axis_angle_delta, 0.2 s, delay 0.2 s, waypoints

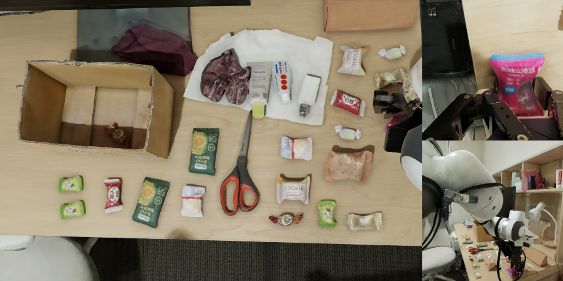R 627 -125 13, 0 0 -100, 28 96 0, 50. Camera 469 132 868, 19 12 -97, -14 -98 -15

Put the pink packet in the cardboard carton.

position: 0.3 2.1 4.4; rotation: 0.74 0.55 -0.38 0.4; gripper: 5.0
